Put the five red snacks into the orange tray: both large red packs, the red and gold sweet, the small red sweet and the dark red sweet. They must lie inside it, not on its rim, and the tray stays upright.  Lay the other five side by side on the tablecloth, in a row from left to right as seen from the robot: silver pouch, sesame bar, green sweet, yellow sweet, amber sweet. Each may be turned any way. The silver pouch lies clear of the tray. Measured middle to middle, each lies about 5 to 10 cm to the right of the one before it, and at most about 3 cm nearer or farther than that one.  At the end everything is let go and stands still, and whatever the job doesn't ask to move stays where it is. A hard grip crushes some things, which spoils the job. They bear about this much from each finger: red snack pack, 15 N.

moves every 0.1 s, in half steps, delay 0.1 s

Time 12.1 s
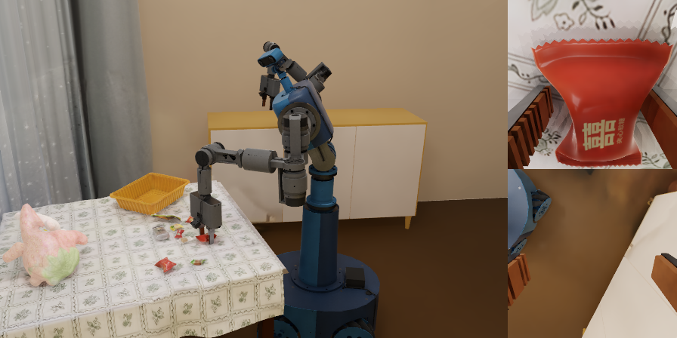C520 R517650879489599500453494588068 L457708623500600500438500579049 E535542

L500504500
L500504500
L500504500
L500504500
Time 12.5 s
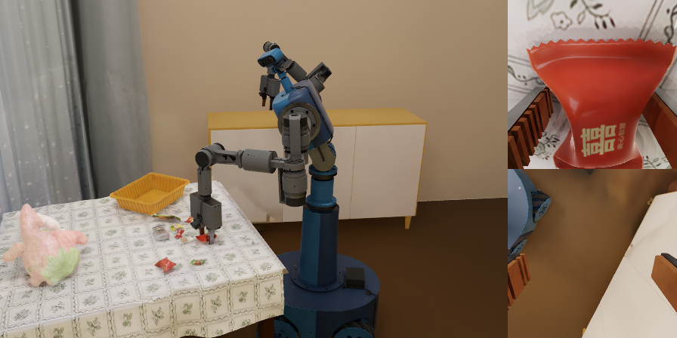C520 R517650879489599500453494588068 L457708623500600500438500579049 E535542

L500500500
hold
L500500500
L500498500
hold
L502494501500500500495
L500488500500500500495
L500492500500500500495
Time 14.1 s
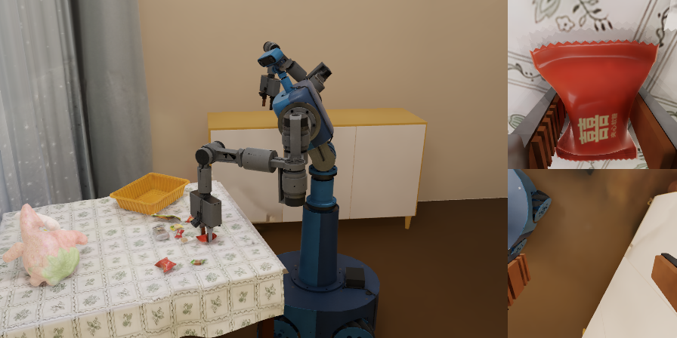C520 R517650879489599501453494588068 L457706623499600500438500579032 E535542

L500502500500500500495
L503500499501500498495
hold
hold
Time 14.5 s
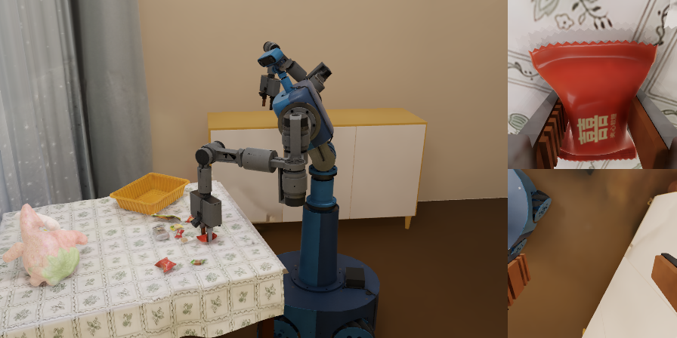C520 R517650879489599501453494588068 L457706623500600500439499579029 E535542

L500502500500500500508
L500482500
L500462500
L487438505499504502500
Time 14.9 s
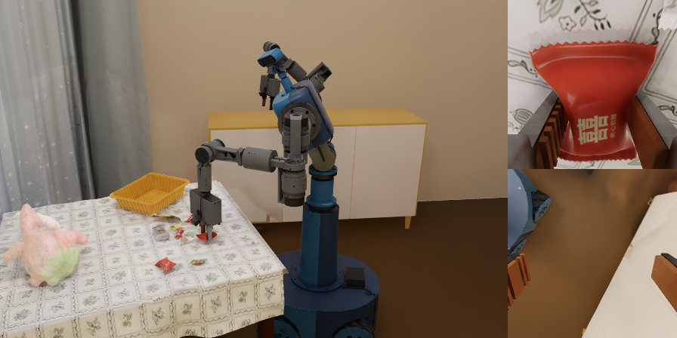C520 R517650879489599501453494588068 L457704623500600500438499579029 E535542

L472422510498510504500
L453418519500518504500
L441416525499522506500
L439416530499522508500
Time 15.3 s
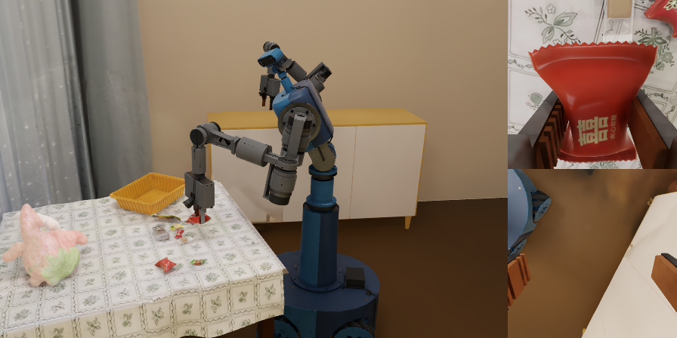C520 R517650879489599501452494588068 L450688626497600500446498584029 E535543

L437416534499522508500
L463450521498514504500
L491488507
hold
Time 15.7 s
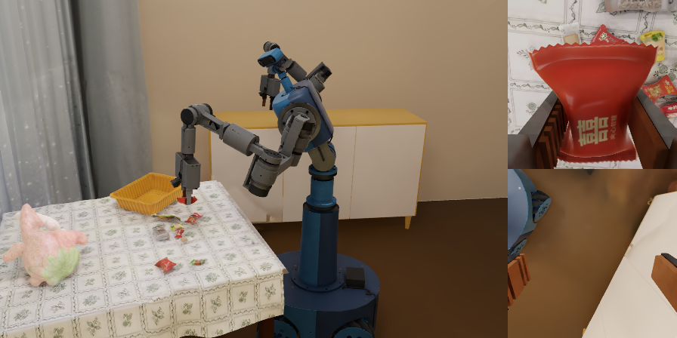C520 R517650879489599501453494588068 L440675631493600500457497590029 E535543

hold
hold
L491500505500504500500
L468500519498512504500
L439504541497524507500
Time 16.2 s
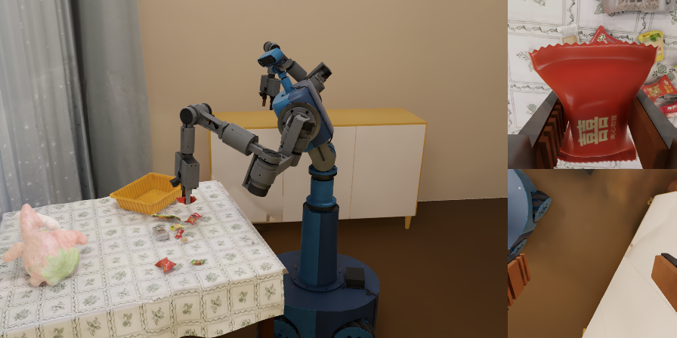C520 R517650879489599501453494588068 L438674632492600500460497591029 E535543

L413508565496536509500
L399512589494544513500
L392516610496550515500
L394522631496556515500
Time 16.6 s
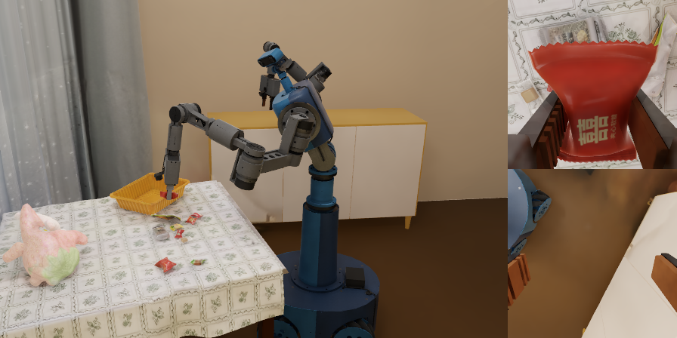C520 R517650879489599501452494588068 L419676646483599500487498599029 E535542

L403528644494556515500
L419530648494554515500
L438530643494548515500
L456528627494542513500
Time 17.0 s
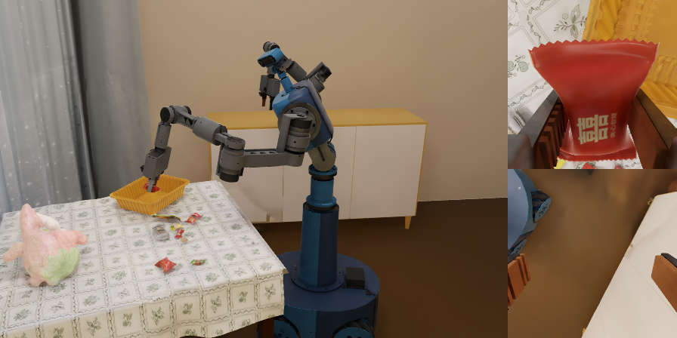C520 R517650879489599501452494588068 L401680672474596504523502597029 E535542

L472524601496532509500
L485516561498518504500
L496506524500508500500
L500502504
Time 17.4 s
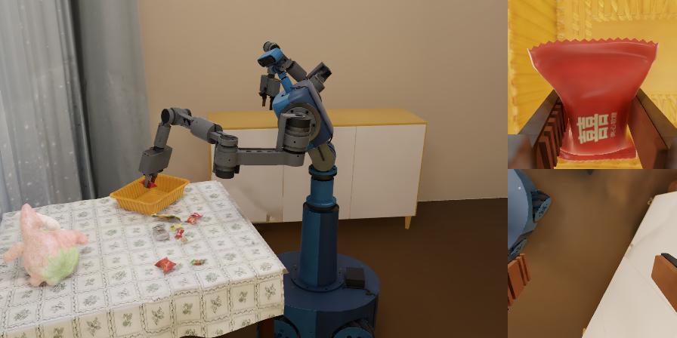C520 R517650879489599501453494588068 L394684693469595508546508589029 E535542

hold
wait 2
L500514500
L500526500
L500530500
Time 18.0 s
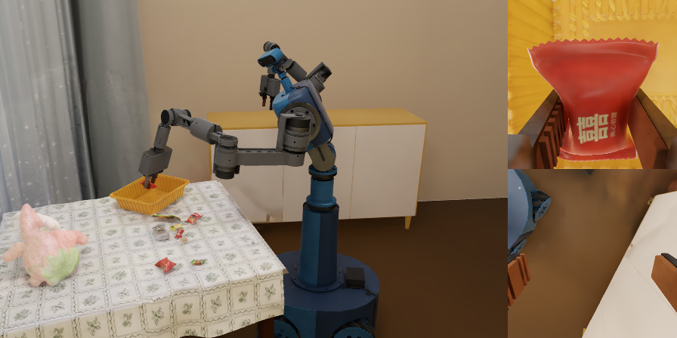C520 R517650879489599501453494588068 L394686693469595508546507589029 E535542

L499530502
L499530502
L500530500500498500500
L500530500
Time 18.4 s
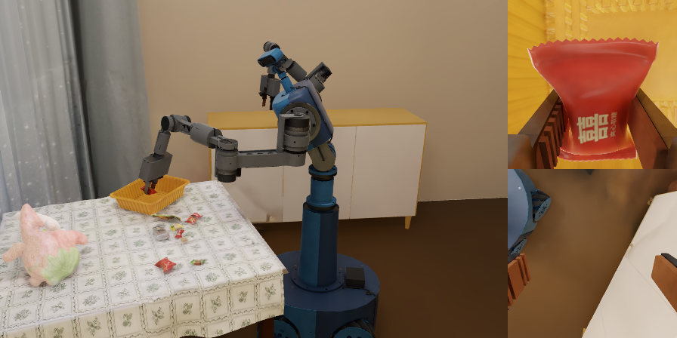C520 R517650879489599501453494588068 L394692693469595508546507589029 E535542

L500530500
L500530500
L500530500
L500530500
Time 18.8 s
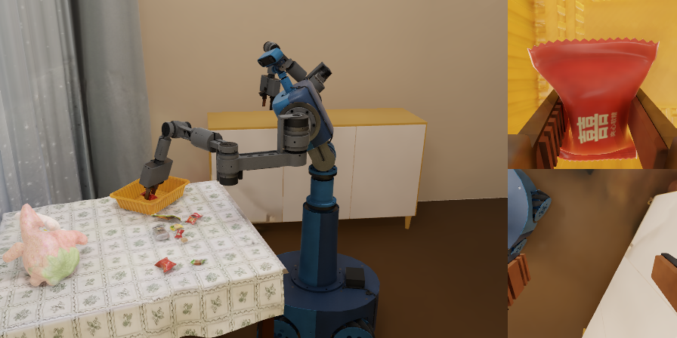C520 R517650879489599501453494588068 L394697693469595508545507589029 E535542

L500530500502500501500
L500518500501500503517
L500506500500500500517
L500502500498500499505
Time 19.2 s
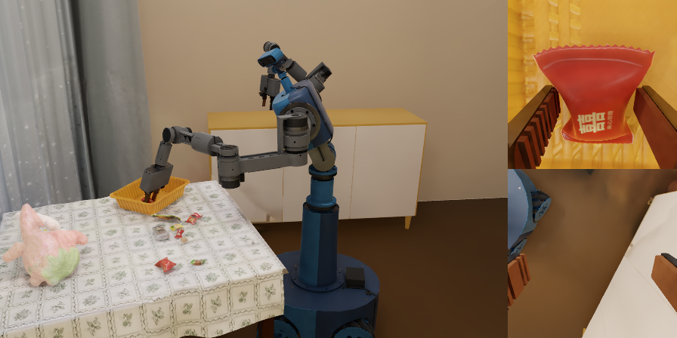C520 R517650879489599501453494588068 L394702693468594509545507589043 E535542

hold
hold
hold
L502482501
L502462501
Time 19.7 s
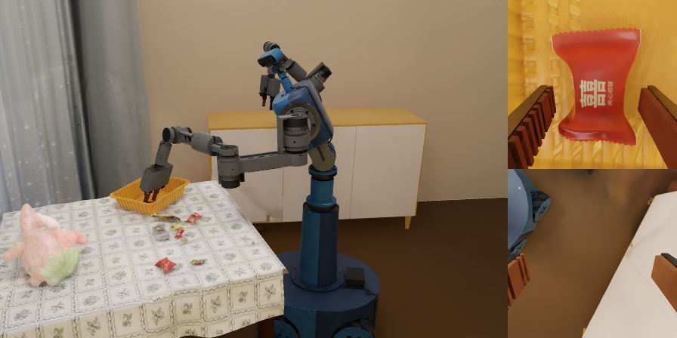C520 R517650879489599501453494588068 L394702693468594508545508589046 E535542

L511438489499502497495
L523422477497502492495
L538416462496504490495
L550416454495506487495
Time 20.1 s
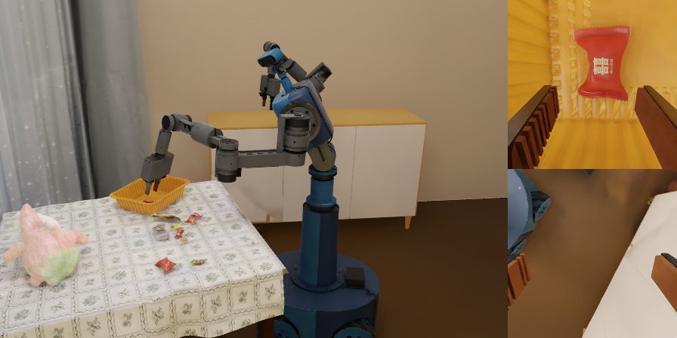C520 R517650879489599501453494588068 L398689690472596507547507588041 E535542

L530452469495502491495
L508486492
hold
hold
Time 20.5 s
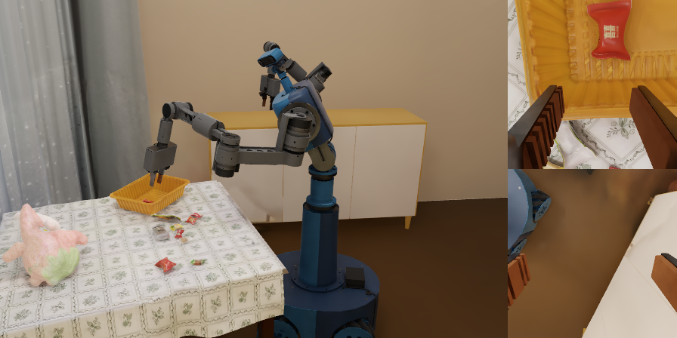C520 R517650879489599501453494588068 L403680685476597505549507587036 E535543

hold
L520514484496504494500
L569544445490510478500
L624568403482516462500
L657568382478518454500
L651552390479518456500
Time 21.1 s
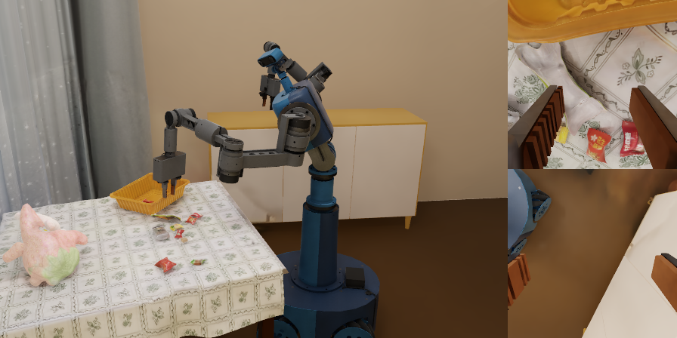C520 R517650879489599501453494588068 L417688675491600499556506583036 E535542

L603530426487512470500
L541510470495504487500
L509502493
hold
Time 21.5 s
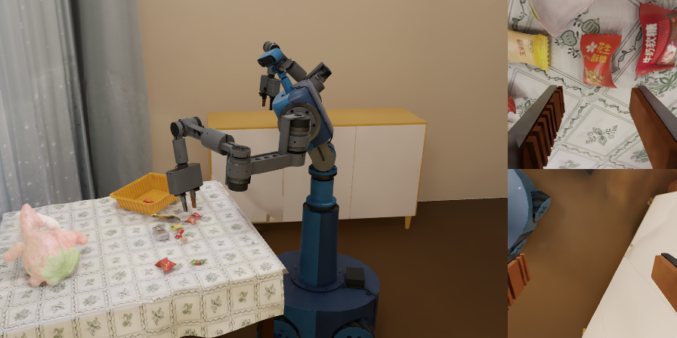C520 R517650879489599501453494588068 L439695659513599489564501577036 E535543

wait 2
L497528501505504504500
L497574503511510511500
L501580503511508511500
L503540499506504507500
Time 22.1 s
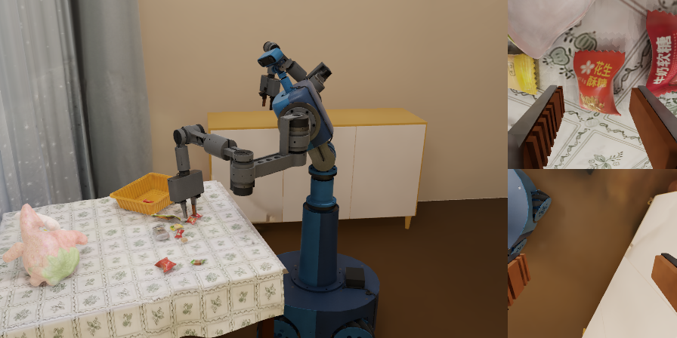C520 R517650879489599501453494588068 L438702660509599492567500574036 E535542

L501510498
hold
hold
hold
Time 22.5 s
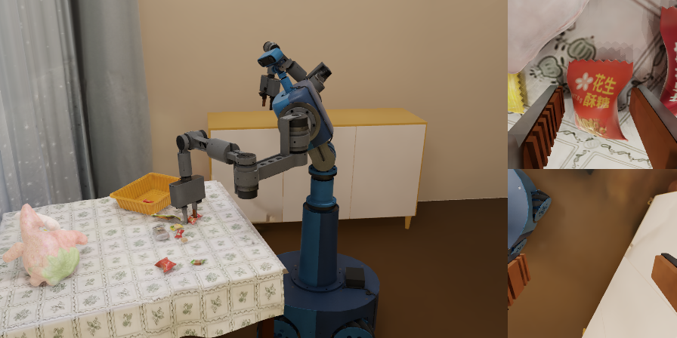C520 R517650879489599501453494588068 L439707660506600494568500573036 E535542

L500500500500500500494
L500500500498500499494
L500500500498500499487
L502500501501500498487
L501502498501500498487
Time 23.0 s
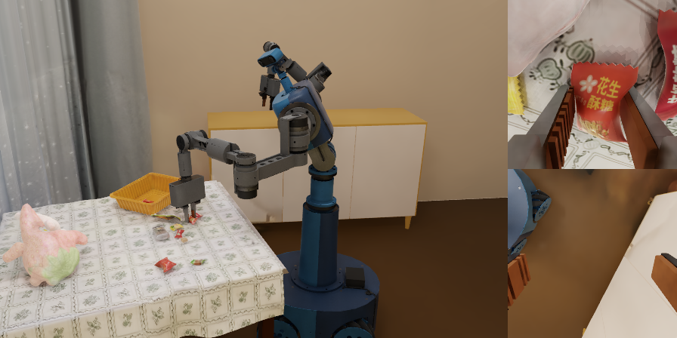C520 R517650879489599501453494588068 L439707660506600494568500573022 E535542

L500500500500500500489
L500500500500500500490
L500502500500500500494
L500502500500500500494
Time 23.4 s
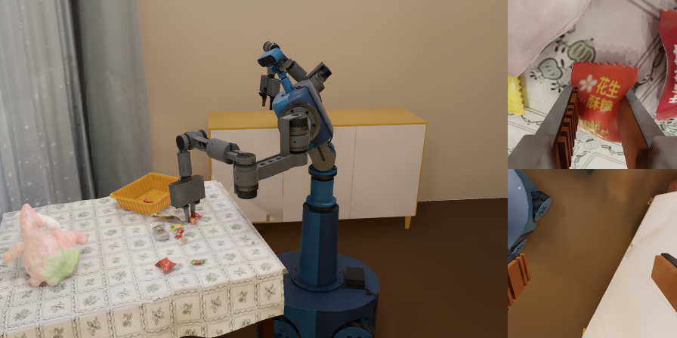C520 R517650879489599501453494588068 L439707660506600494568500573019 E535542

L500480500500500500494
L500460500500500500504
L486438512501498503500
L473424523502496505500
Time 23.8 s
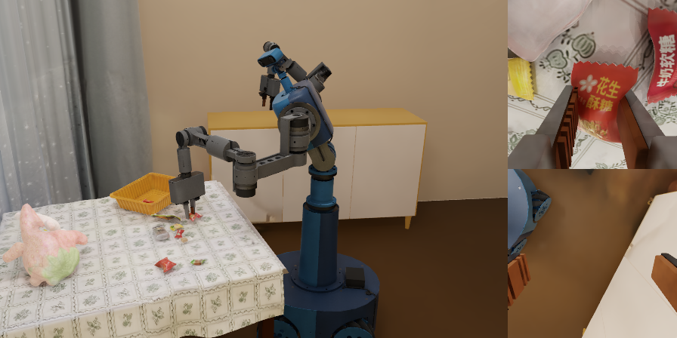C520 R517650879489599501453494588068 L438701660506600494568500573019 E535543

L457416538503494508500
L451416549504492511500
L448416554504492511500
L450416555504492511500
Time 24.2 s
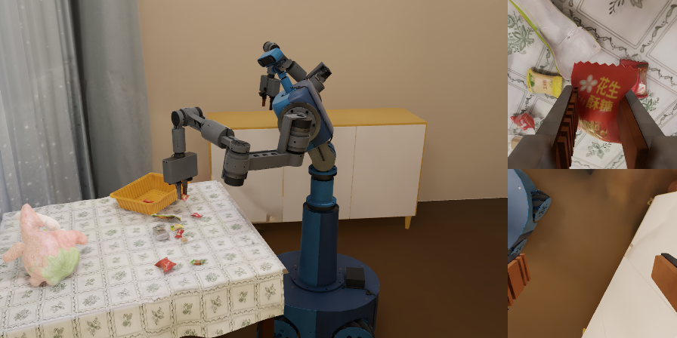C520 R517650879489599501452494588068 L430684668500600497564502577019 E535543

L451416557504490511500
L453416558505490509500
L473452536502496505500
L493486512
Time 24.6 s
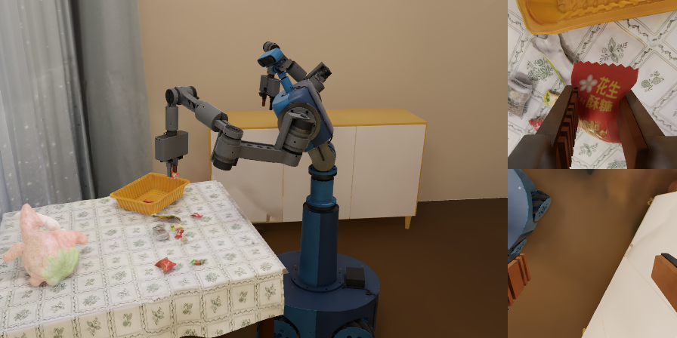C520 R517650879489599501453494588068 L420667679494600500558504581019 E535543

hold
hold
hold
L487516516501498503500
L454554557504490510500
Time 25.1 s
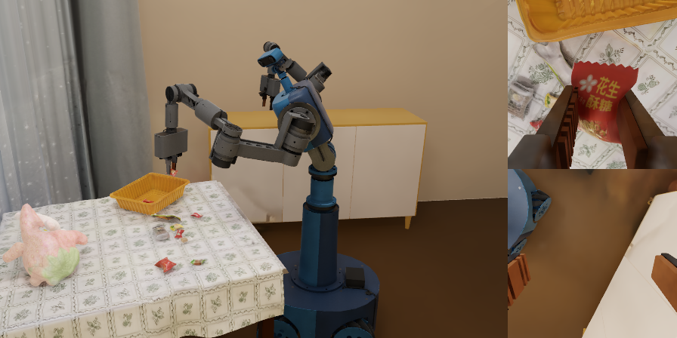C520 R517650879489599501453494588068 L419667681493600500558504581019 E535543

L428598602510484517500
L429620630514484519500
L447612628514488517500
L470578589510494511500
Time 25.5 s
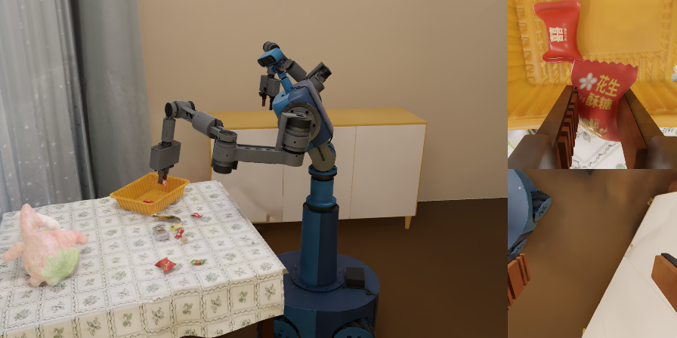C520 R517650879489599501452494588068 L406686701481598506548504588018 E535542

L490534537
L499508508
hold
hold
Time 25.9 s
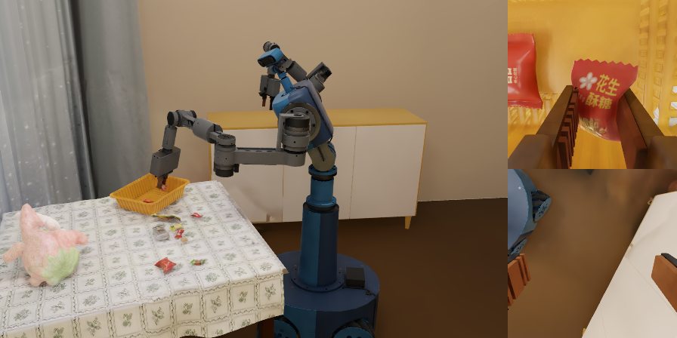C520 R517650879489599501453494588068 L403692709477597509546503589018 E535542

hold
L500512500
L500524500
L500530500
L500530500
L500530500498502499500
